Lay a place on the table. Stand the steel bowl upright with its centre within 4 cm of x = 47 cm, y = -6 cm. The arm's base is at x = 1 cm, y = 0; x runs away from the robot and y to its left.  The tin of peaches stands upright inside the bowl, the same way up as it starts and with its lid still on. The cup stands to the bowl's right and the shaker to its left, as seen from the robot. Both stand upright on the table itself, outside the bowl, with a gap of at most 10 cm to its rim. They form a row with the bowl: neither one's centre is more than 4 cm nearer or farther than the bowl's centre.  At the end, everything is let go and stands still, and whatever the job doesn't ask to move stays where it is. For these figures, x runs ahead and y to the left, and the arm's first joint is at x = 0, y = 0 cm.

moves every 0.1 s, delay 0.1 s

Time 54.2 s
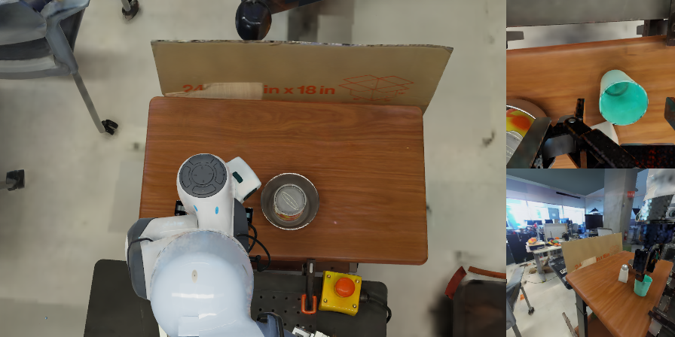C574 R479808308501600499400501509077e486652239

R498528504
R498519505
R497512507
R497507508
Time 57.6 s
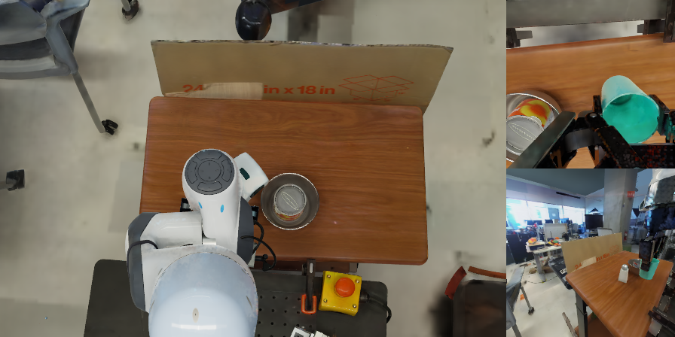C574 R482798308500600500401500510048e487648229

R500502501
R500503502
R499503502
R499502502
R499502502
R499502502
R499502502
R499502502
R499502503
R500502503
R500501503
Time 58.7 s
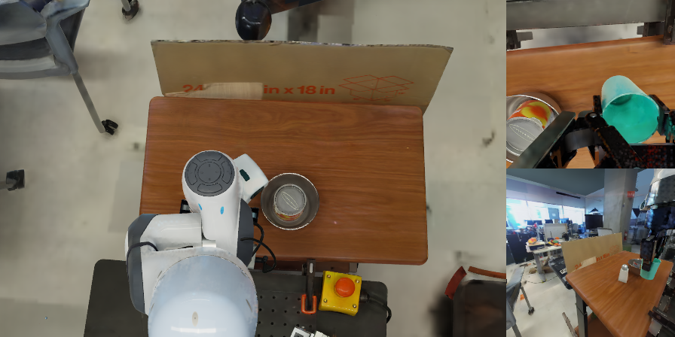C574 R482798308500600500401500510048e487648229

R500501503
R500500503
R500500502
hold
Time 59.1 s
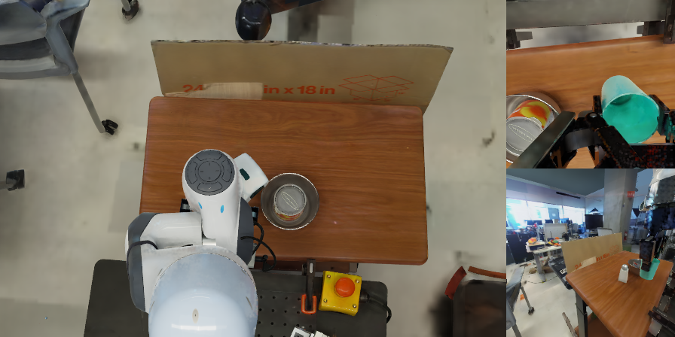C574 R481799308500600500401500510048e487648229

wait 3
R510496502
R521491504
R534489505
R545488505
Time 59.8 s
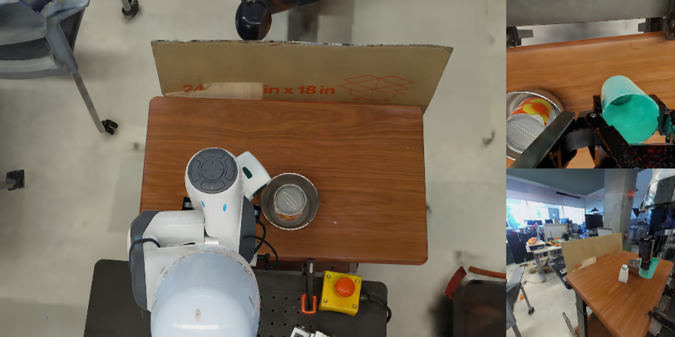C574 R484798309500600501401500511048e487648229

R550489504
R550490502
R549491501
R547493501
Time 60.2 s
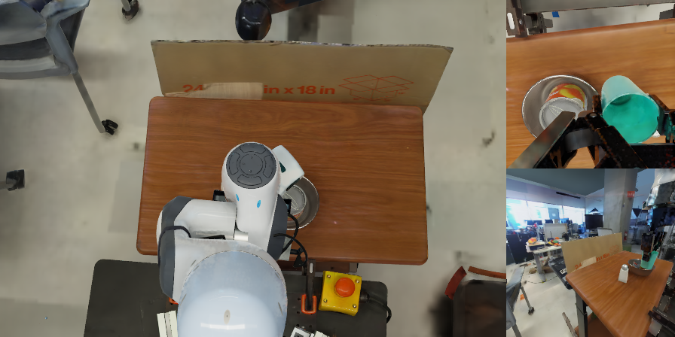C574 R498796312500600502401500511048e490648229

R547494502497499500490
R547496502497499500490
R547498503497499500490
R548499503497498500490
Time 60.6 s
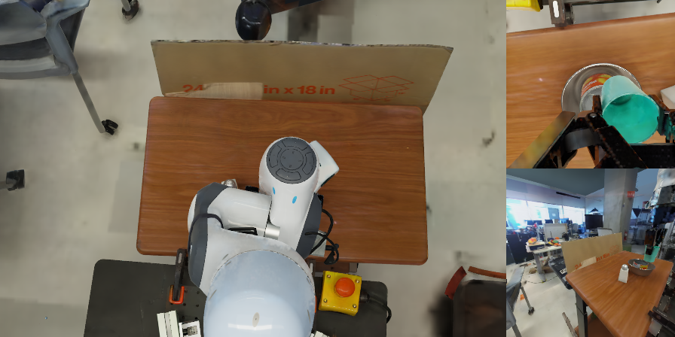C574 R512794314501600502401501511048e493648230

R548499503497498500490
R548499504497499501490
R548499504497499501490
R548500504
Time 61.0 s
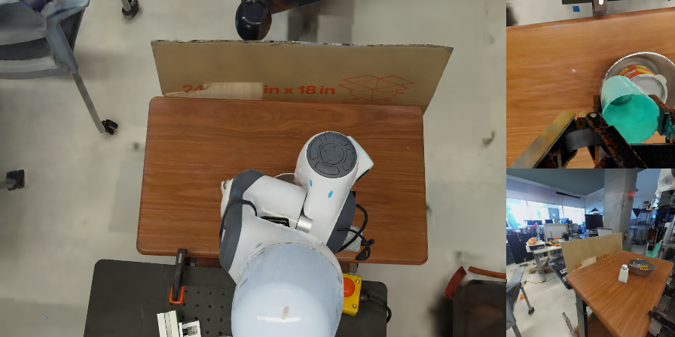C574 R526794315501600502401501511048e497650232

R547504504
R546507504
R540518503
R535527502
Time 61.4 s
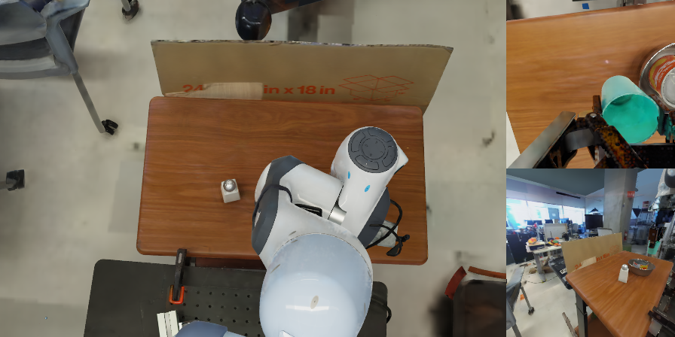C574 R540795317501600502401501511048e501652236

R522536501
R513539502
R507536503
R504530503
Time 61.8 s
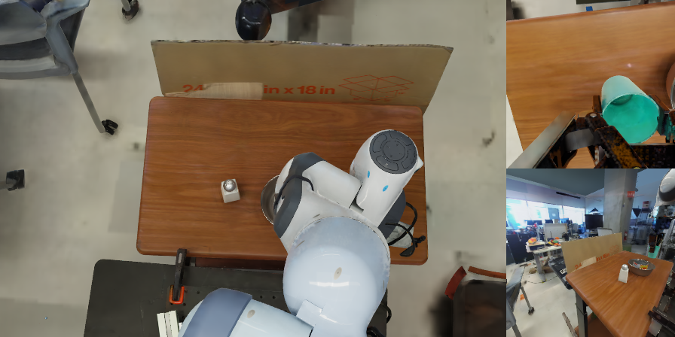C574 R546804317500600500401500511048e506657243

R503524503
R502518504
R502514504
R502512503
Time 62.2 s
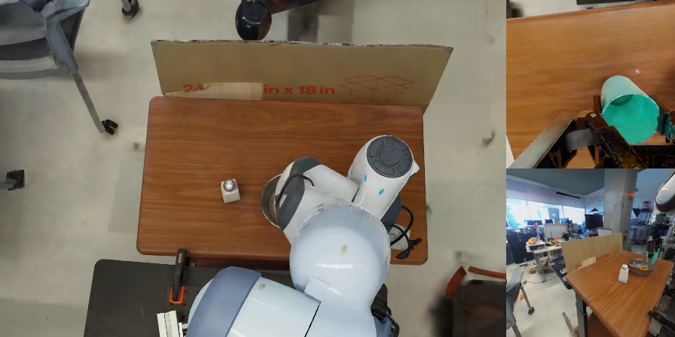C574 R547811317500600499401501511048e508661248

R502510503
R502510502
R501510502
R501509502
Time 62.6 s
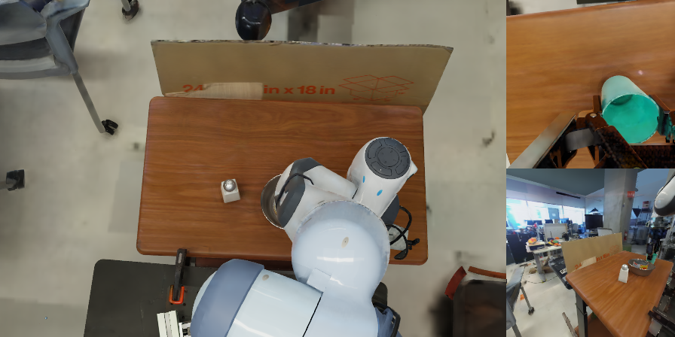C574 R547814317501600499401501511048e509662251

R501506501
R502504501
R502503501
R501503501
R501503501501499500523
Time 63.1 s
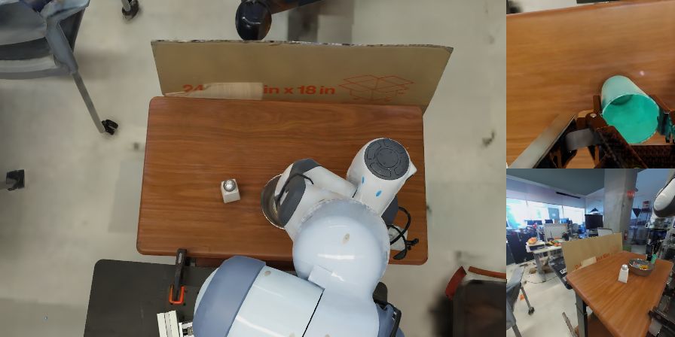C574 R547815318501600499401501511048e509663251

R501503501501499500523
R501503500501499500523
R501502500500499500516
R500500500500500500506
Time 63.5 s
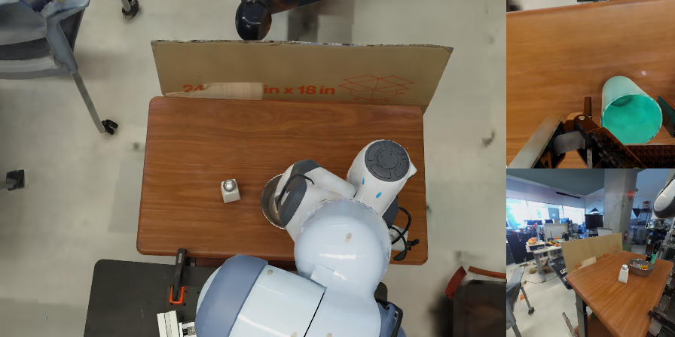C574 R547816318501600500401501510068e509664252

R500498501
R500497501
R500497500
R499498499
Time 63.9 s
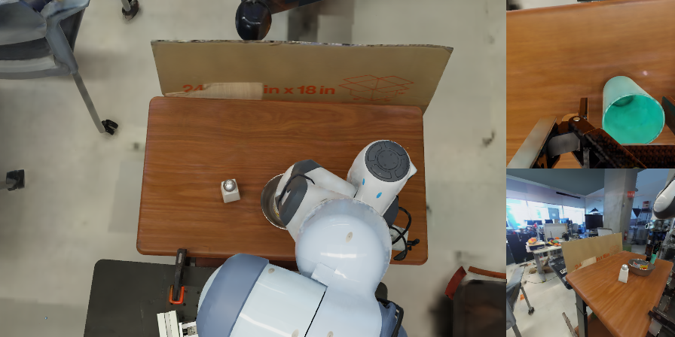C574 R547817318501600500400501510071e510664252

R499498499
R499498499
R499498499
R499498499
R499498499
R499498499
R499498499
R499498499
R499498499
R499499498
R499499498
R498500498
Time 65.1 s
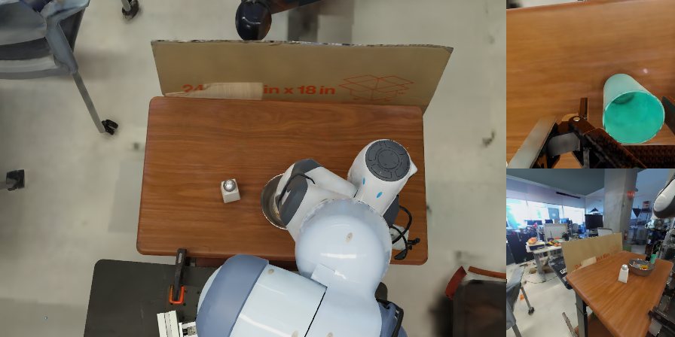C574 R547816318501600500401501510071e510664252

R498500498
R498500498
R498500498
R499500498
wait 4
R499495498
R497490496
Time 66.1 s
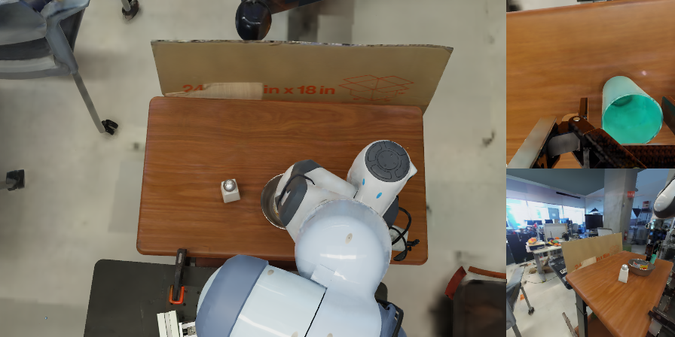C574 R547816318501600500401501510071e509663251

R497478496
R498468496
R497454497
R496444497
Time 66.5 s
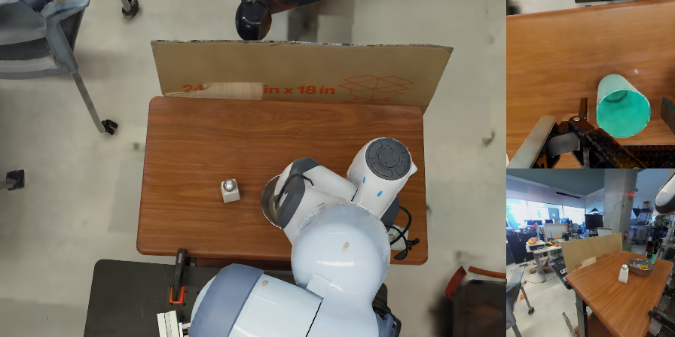C574 R546811317500600500401500511071e508660248

R488440496500499499517
R482440495500499498517
R478448494500499498516
R479457493500499498505
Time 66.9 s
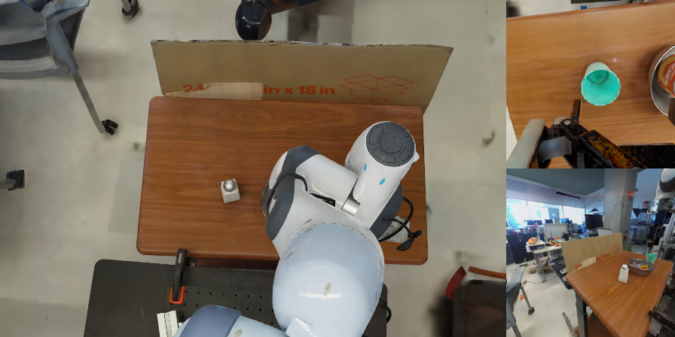C574 R541794318499600500401498511086e503653237

R487473493
R497487494
R504497495
R507502497
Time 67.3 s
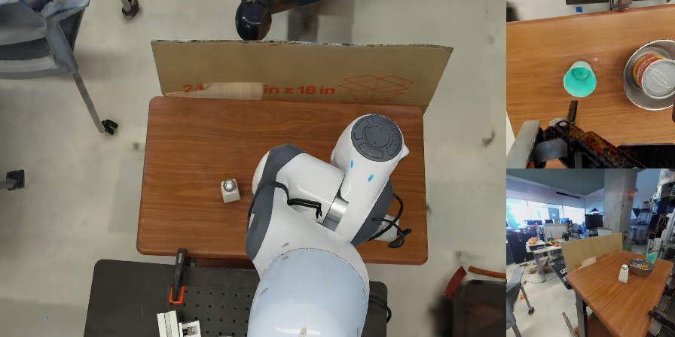C574 R535785317498600501401498510088e498649229

R508502498499500497500
R508501500499500497500
R507501501
R505501502
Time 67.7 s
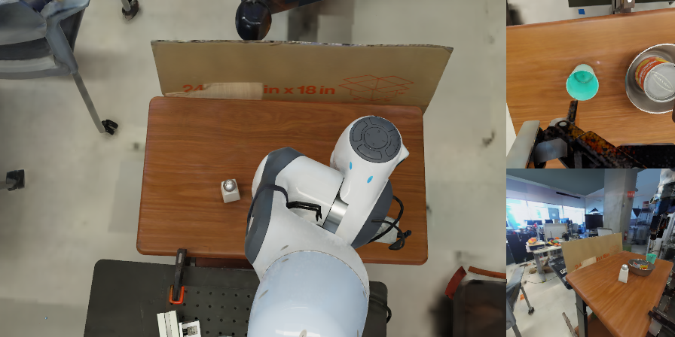C574 R536785316500600500401500510088e498649229

R503501503
R502501503
R501501504
R501501504
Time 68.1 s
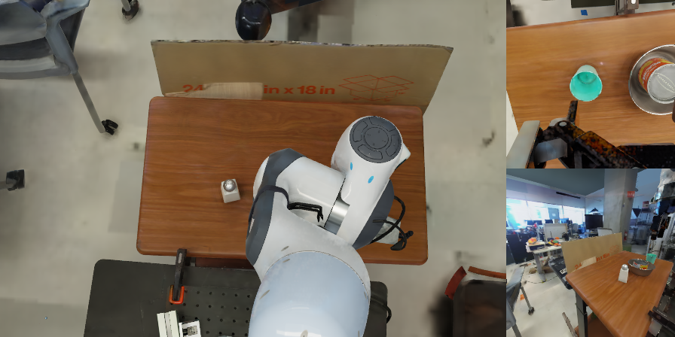C574 R537785316500600500401501510088e498649229

R501501504
R501501503
R501502502
R501502502
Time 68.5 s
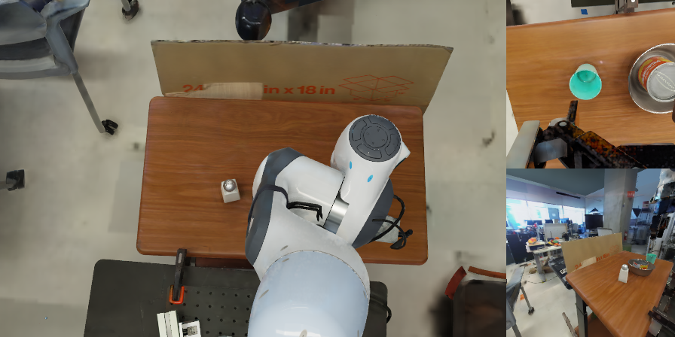C574 R536785316501600500401501510088e498649229

R501502501
hold
hold
hold
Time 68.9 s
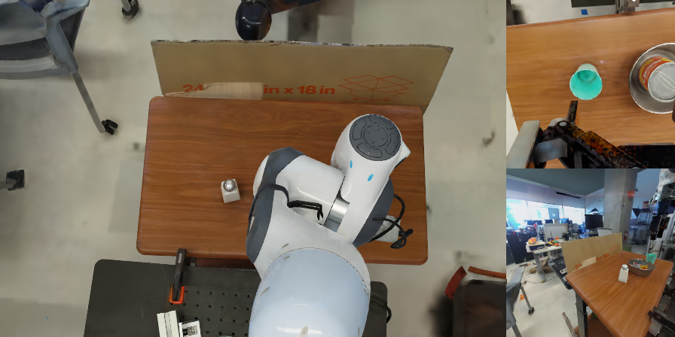C574 R537785316501600500401501510088e498649229

hold
hold
hold
hold
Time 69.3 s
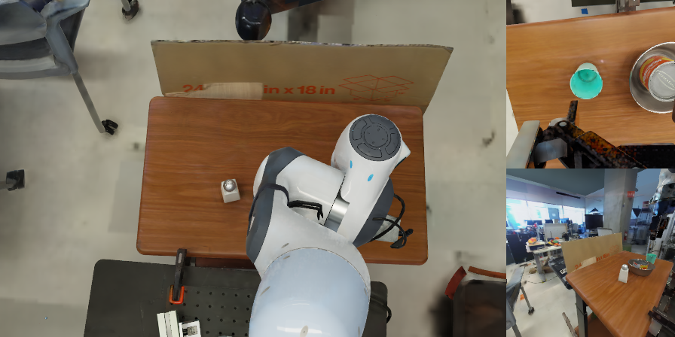C574 R537785316501600500401501510088e499649230

hold
hold
hold
hold
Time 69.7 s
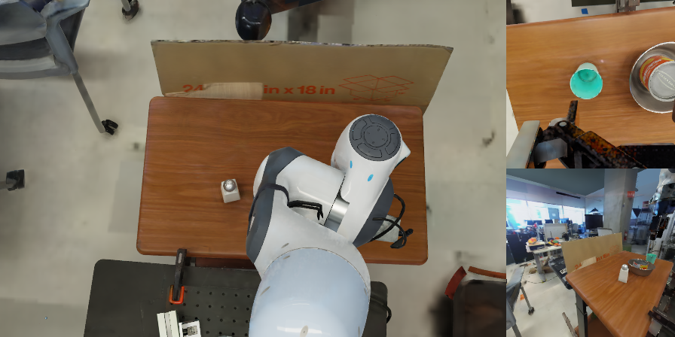C574 R537785317501600500401501510088e499649230

hold
hold
hold
hold
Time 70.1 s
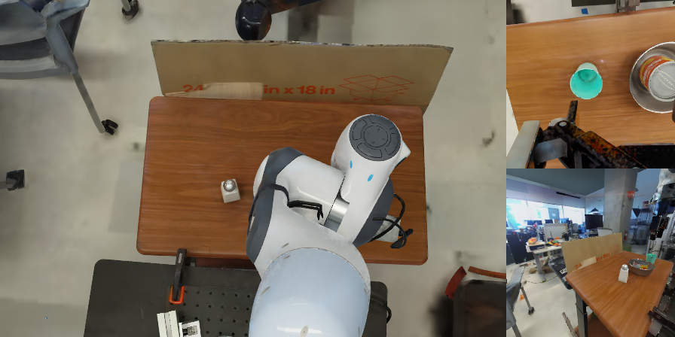C574 R537785317501600500401501510088e499649230

done
